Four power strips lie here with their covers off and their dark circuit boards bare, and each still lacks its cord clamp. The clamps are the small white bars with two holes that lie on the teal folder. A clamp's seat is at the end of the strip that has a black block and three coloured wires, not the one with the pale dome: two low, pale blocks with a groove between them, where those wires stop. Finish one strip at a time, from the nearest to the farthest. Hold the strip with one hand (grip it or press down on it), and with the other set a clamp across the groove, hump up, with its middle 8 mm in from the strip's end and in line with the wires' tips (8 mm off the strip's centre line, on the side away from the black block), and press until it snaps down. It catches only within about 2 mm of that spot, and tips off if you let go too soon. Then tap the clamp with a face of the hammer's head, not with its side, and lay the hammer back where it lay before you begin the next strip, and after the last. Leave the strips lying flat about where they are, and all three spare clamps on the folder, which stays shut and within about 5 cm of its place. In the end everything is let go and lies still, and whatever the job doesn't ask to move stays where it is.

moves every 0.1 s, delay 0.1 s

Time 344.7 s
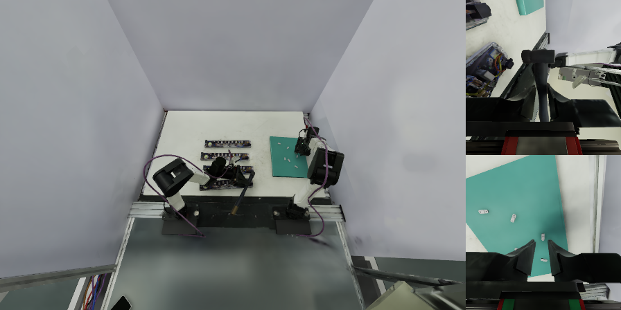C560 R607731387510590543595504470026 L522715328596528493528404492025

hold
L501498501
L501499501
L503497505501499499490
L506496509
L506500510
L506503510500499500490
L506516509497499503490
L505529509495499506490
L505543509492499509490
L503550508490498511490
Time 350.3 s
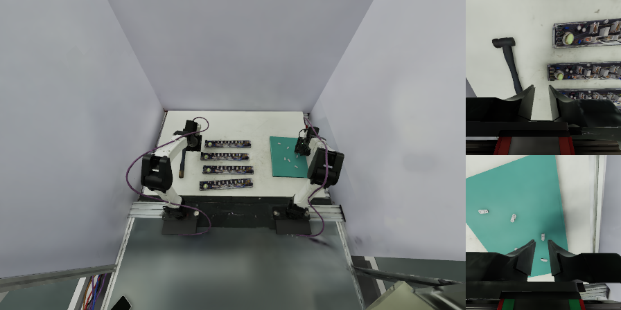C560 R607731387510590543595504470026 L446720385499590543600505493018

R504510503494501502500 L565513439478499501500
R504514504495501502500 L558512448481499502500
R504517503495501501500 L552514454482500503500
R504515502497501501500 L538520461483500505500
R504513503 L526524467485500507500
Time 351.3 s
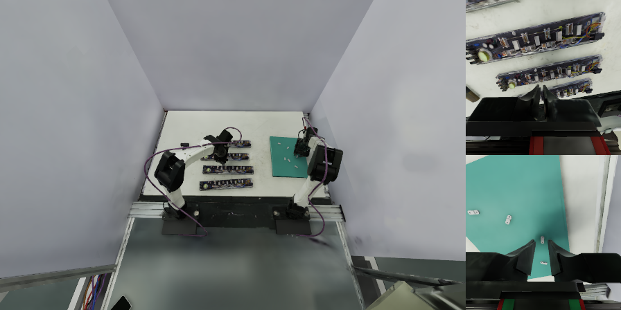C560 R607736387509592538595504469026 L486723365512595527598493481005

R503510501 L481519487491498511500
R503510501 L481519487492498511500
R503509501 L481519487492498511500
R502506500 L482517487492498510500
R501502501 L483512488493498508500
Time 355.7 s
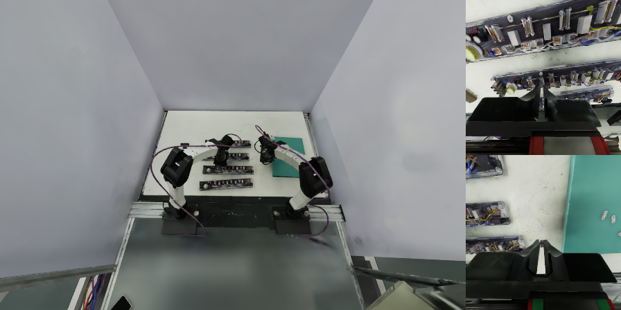C560 R545728370501591542600502493006 L482735363502598519599502483005

R456495497507497501495 L496511498497500502500
R470505501506498500495 L496511498497500502500
R486508502504500500494 L496510498497500502500
R495507501503501499494 L496511498497500502500
R499502499 L496511498497500502500
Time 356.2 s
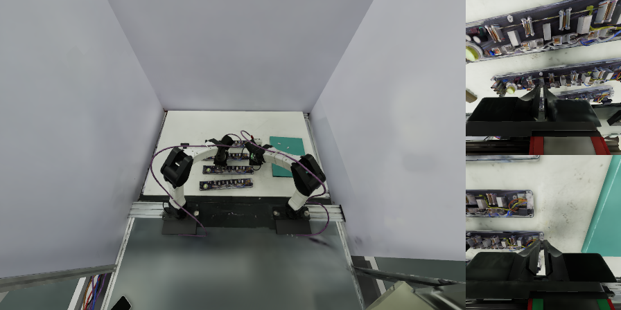C560 R532731367499590544600502498006 L482735363502598519599502483005

R499497499 L496511498497500502500
R497494501503500500494 L496511498497500502500
R497494500 L496511498497500502500
R498494500 L496511498497500502500
R498494500 L496511498497500502500
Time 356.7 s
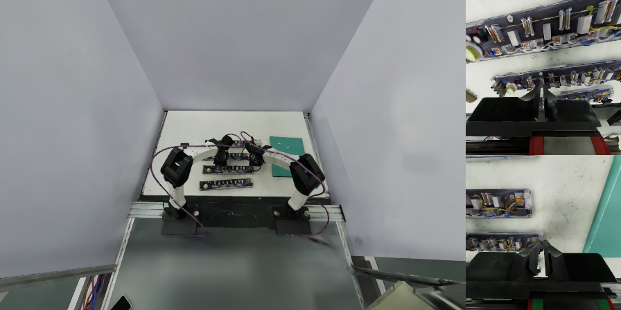C560 R532732367499590544600502498006 L482735363502598519599502483005

R498494500 L496511498497500502500
R499495500 L496511498497500502500
R499495500 L496511498497500502500
R500495501 L496511498497500502500
R500495500 L496510498497500502500
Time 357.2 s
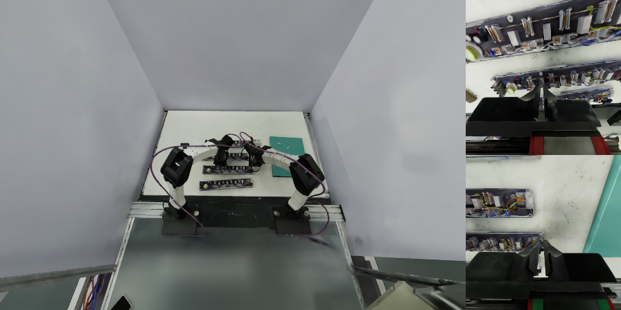C560 R531732367500589545600501498006 L482735363502598519599502483005

R500496500 L496511498497500502500
R500496500 L496511498497500502500
L496511498497500502500
L496511498497500502500
L496510498497500502500
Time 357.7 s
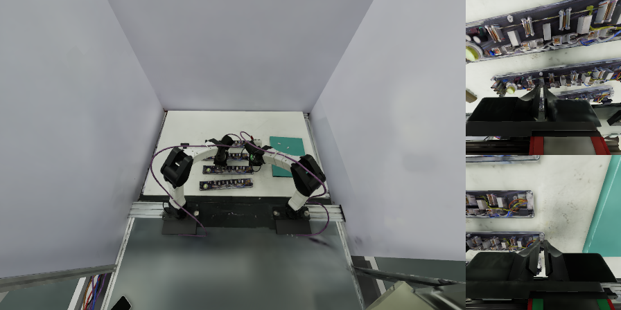C560 R531731367499589546600502498006 L482735363502598519599502483005

L496511498497500502500
R500502498499499499494 L497511498497500502500
R499502497498499498494 L496511498497500502500
R499504496498498498494 L496511498497500502500
R498505495497498498494 L496510498497500502500
R499506496497499498494 L496510498497500502500
R500507497497499498494 L496511498497500502500
R500508497497499498494 L496511498497500502500
R500509498497499498494 L496511498497500502500
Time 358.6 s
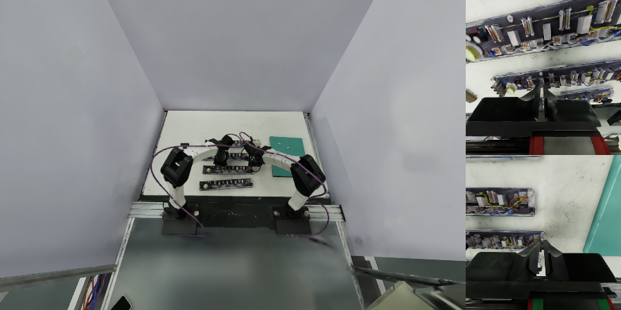C560 R531731366499589546600501499006 L482735363502598519599502483005

R500509498497499498494 L496511498497500502500
R500510498497499498494 L496511498497500502500
R500510498497499498494 L496511498497500502500
R500510498497499498495 L496511498497500502500
R500510498498499498494 L496511498497500502500
R500510498498499498494 L496511498497500502500
R500508498 L496511498497500502500
R500505499 L496511498497500502500
L496511498497500502500
L496511498497500502500
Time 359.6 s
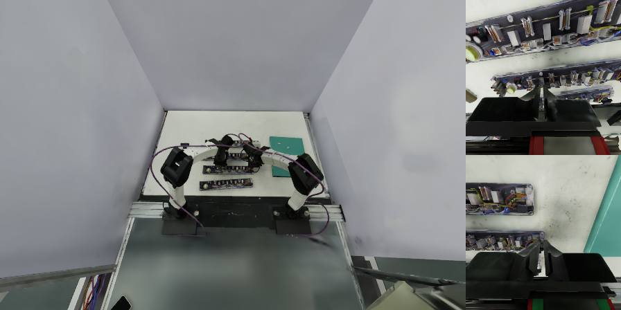C560 R531734366501590544600499499006 L482735363502598519599502483005

L496511498497500502500
L496510498497500502500
R499499501 L496511498497500502500
R500499501 L496510498497500502500
R500500501 L496511498497500502500
L496511498497500502500
L496511498497500502500
L496511498497500502500
L496510498497500502500
L496511498497500502500
L496511498497500502500
L496511498497500502500
L496511498497500502500
L496511498497500502500
L496511498497500502500
L496511498497500502500
R500500501 L496511498497500502500
R500501501499500500495 L496511498497500502500
L496511498497500502500
R500502501 L496511498497500502500
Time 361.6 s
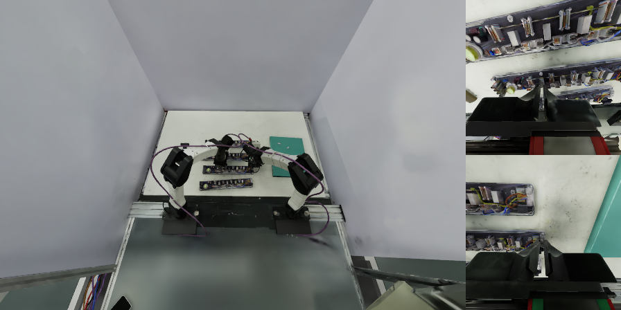C560 R531734366501590544600499500006 L482735363502598519599502483005

R500501500 L496511498497500502500
R501502500499500499495 L496511498497500502500
R501503499 L497511498497500502500
R502505498498500499495 L496511498497500502500
R503506497497500498494 L496511498497500502500
R503507495497500498495 L496511498497500502500
R503506495497500498495 L496511498497500502500
R503506495497500498495 L496511498497500502500
R504506496497500498494 L496511498497500502500
R503506495497500498495 L496511498497500502500
R503506495497500498495 L496511498497500502500
R503506496497500498495 L496511498497500502500
R503506496497500498495 L496511498497500502500
R503506495497500498494 L496511498497500502500
R505509493496500498494 L496511498497500502500
R506513491495500497494 L496511498497500502500
R510520484492500495494 L496511498497500502500
R515526478489500493494 L496511498497500502500
R518531473486500491494 L496511498497500502500
R522533469485500490494 L496511498497500502500
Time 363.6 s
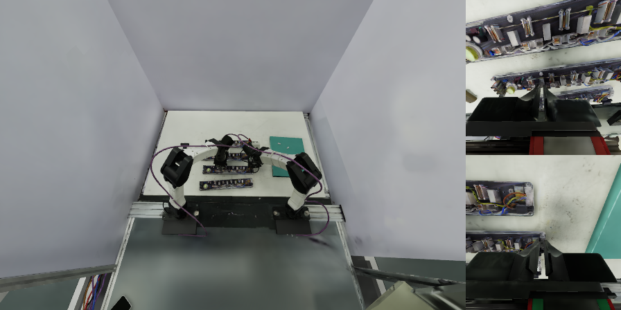C560 R531736366501590543600499500006 L483735363502598519599502483005

R525538464482500489494 L496511498497500502500
R529543459480500488494 L496510498497500502500
R531545455479500487494 L496510498497500502500
R532545453478500486494 L496510498497500502500
R531542455479500487494 L496510498497500502500
R531542455479500487494 L496510498497500502500
R531542455479500487494 L496510498497500502500
R531542455479500487494 L496510498497500502500
R531542455479500487494 L496510498497500502500
R531542455479500487494 L496510498497500502500
R531542455479500487494 L496510498497500502500
R531542455479500487494 L496510498497500502500
R523531467484500490494 L496510498497500502500
R515521478490500494494 L496510498497500502500
R508509489495500497494 L496510498497500502500
R502500498499500500494 L496510498497500502500
R501498500500501500514 L496510498497500502500
R500496502501501501512 L496510498497500502500
R500490501500501501511 L496510498497499502500
R500484501 L496510498497499502500
R500475501 L499501501499499500500
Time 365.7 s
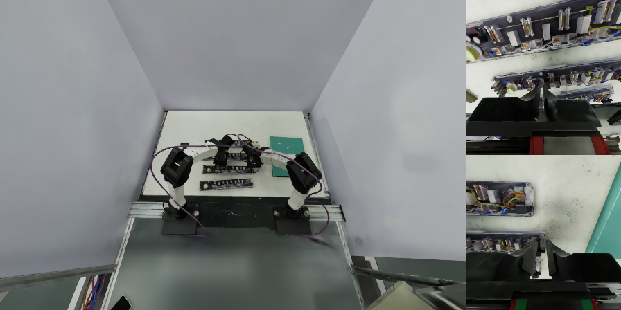C560 R531736366502590543600498500017 L483735363502598519598502482005

R499467502 L502492505501500499500
R500456505501490501500 L502481505
R504449506500479501500 L502471505
R518456523502462502500 L492460509502500500500
R532467540504450503500 L483451513504501501500
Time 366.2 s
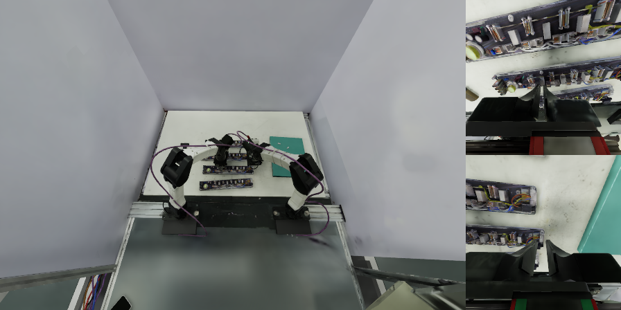C560 R531727367499591542599496510017 L483733363501598519598502482005

R547483547503444502509 L458459525509500502540
R548490550504441503509 L438467536514498503540
R543493550504439505506 L422477543517497505540
R542497547502439505500 L414488542517496507517
R542498542501441505500 L415493542516497507513
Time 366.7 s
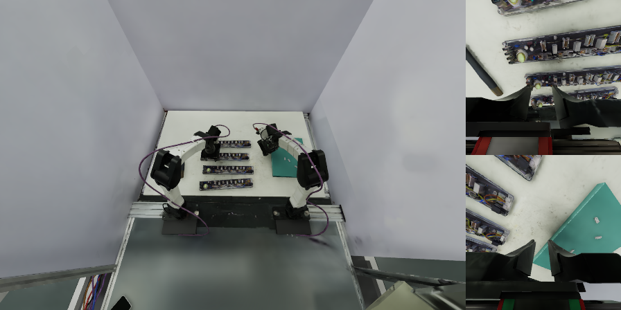C560 R554725385478591534581497559026 L464724372498596527599506488052

R542497538500443506500 L417492544517497507500
R537495535500450506500 L418490545518497506500
R533493533500456507500 L419488546519497506500
R523499526501467506500 L426489543519497506500
R516504520501476506500 L434491541518496506500
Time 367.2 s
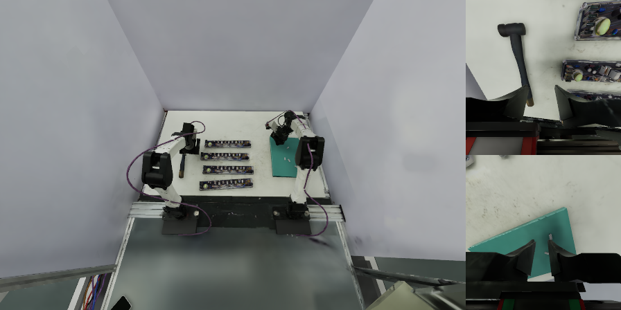C560 R575727408464591519538496592026 L430726385487592538599514499060

R505507505499486506500 L455503531514498504500
R498505499499494507500 L472516523510499502500
R493498496499497507500 L488523512504500501500
R492493496499499507500 L496522505501500500500
R493493496499500507500 L498509506
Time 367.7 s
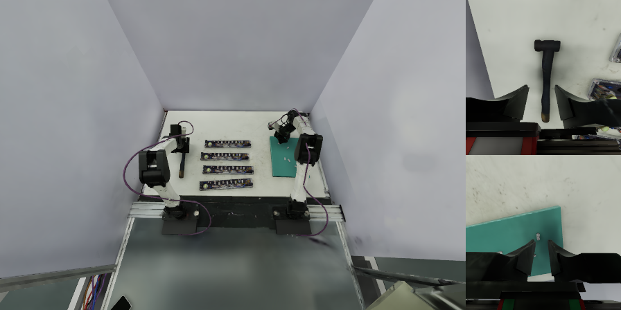C560 R579731412462591514525495597026 L415732391481588545598518506060

R493493495499500507500 L499500508504500500500
R493493495499500507500 L499497509504500500500
R493493495499500506500 L499497508504500500500
R494494495499500506500 L499497507503500500500
R496494496499500504500 L499497507
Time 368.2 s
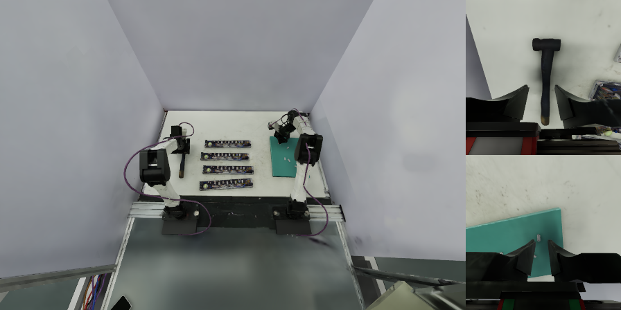C560 R578731412459590514524496597026 L415733391481587545598518506060

R498495497 L499497506
R499495498 L499498505
R500496500 L499498504
R500496501 L499499502
R501496502 L499499502
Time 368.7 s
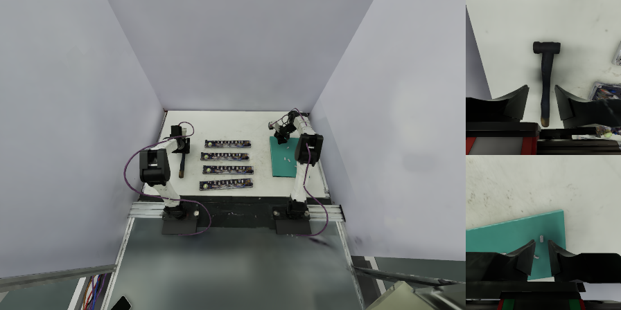C560 R577731410456589512525499597026 L414733392481587547598518506060

R501496502
R501496502
R501496502 L500498501
R501497502 L500498501
R501497502 L500498501
R501497502 L500498501
R501497502 L500498501
R501497502 L500498501
R501497502 L500498501
R501497502 L500498501
R501497501 L500498501
R500498501 L500498501
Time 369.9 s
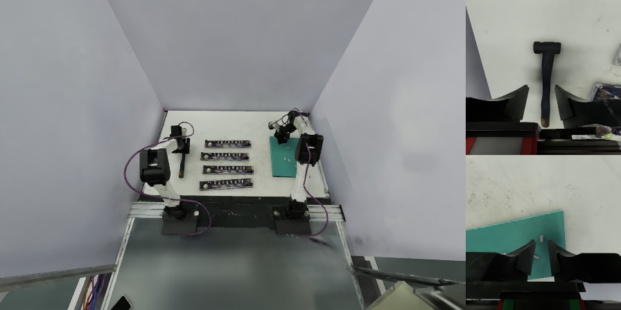C560 R577730410456589512525499597026 L414733392481587546598518506060

L500498501
L500498501
R501502500 L500498501
hold
hold
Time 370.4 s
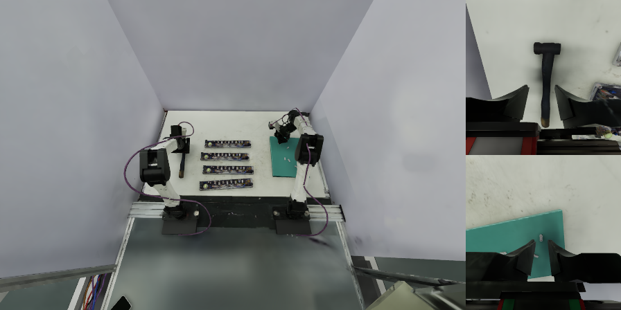C560 R577730411456589513525498597026 L414733392481586547598518506060

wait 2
L503504502498502500500
L506509504496504499500
L507515504494504499500
L508524501493504499500
L508528496492503499500
L506526494492503499500
L505522496494502499500
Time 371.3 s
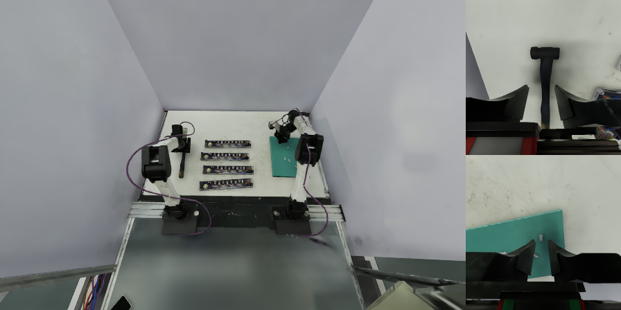C560 R577730411456589513525498597026 L414737395482588544598518504060

L505519498495502499500
L505517499495502500487
L505517500495501500487
L504519498495501500479
L504520495494501500488
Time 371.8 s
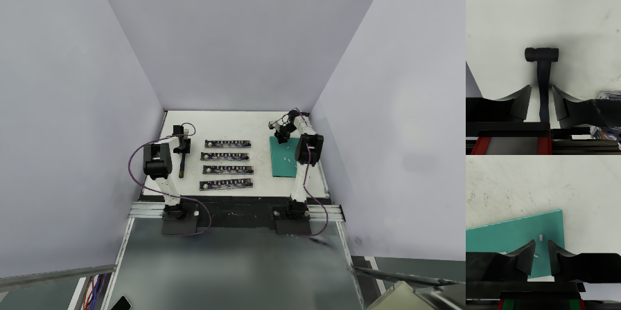C560 R577730411456589513525498597026 L415741396484590541599517502046

L504520492494501500484
L504520490494501500492
L504519489494501500466
L502519489494501501471
L502519489494500501476
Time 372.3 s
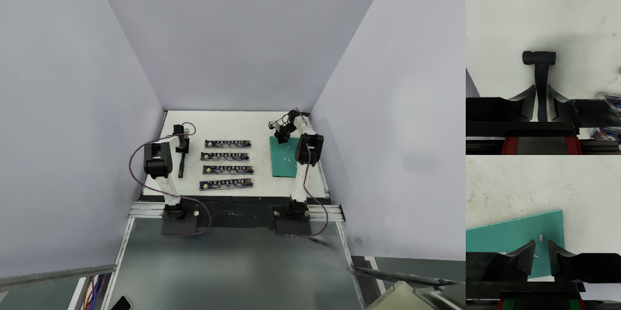C560 R577730411456589513525498597026 L415741397485590541599516501025

L502518489494500501476
L502519489494500501475
L502509489496500501490
L502499489499500501490
L503487480495500501490
L504475470490500500490
L508450469490500498490
L512426476492500496490
L533415487499500487490
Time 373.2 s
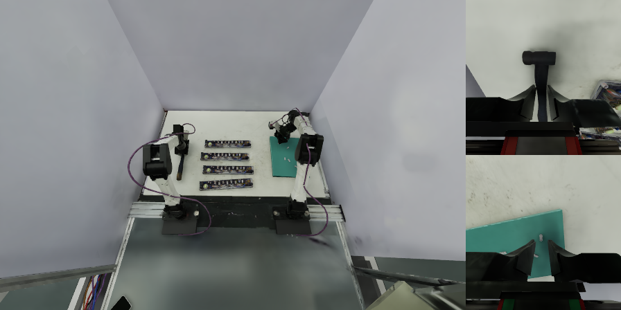C560 R577730411456589513525498597026 L416737390485594532599515500026

L555416490503500479490
L579441479501502470490
L595464469497504465490
L600479464494505462490
L600483463494504461490
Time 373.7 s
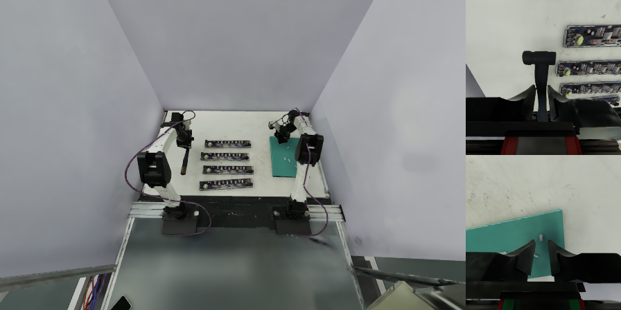C560 R577730411456589513525498597026 L435713388509593535600492497026

L599483462494504461490
L599482462495504460490
L601478468497504459490
L601474471498504458490
L602470473498505456490
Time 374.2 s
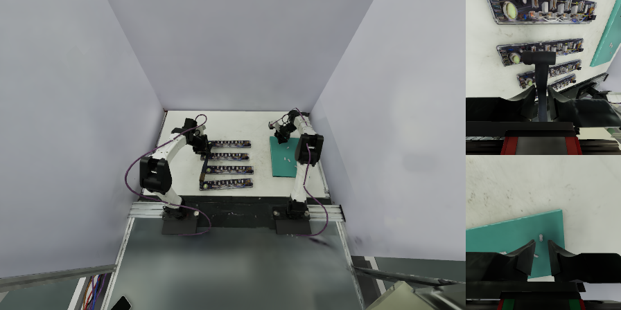C560 R577730411456589513525498597026 L467710374546585525589454495026

L602467473499506455490
L602463472499506454490
L601459470500507454490
L597455468501508454490
L593453466501509453490
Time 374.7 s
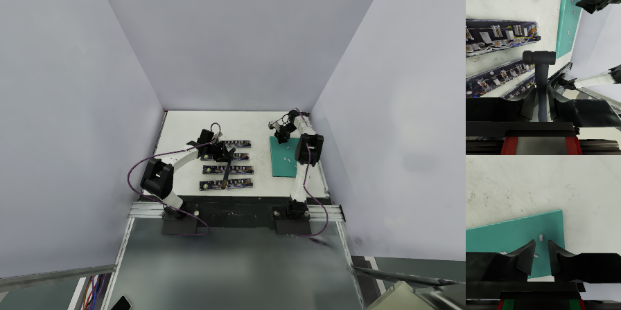C560 R577730411456589513525498597026 L501708363577562518563422497026

L580467468501509459490
L569484469500510465490
L547508475499508476490
L528520480499507485490
L512514487501505490490
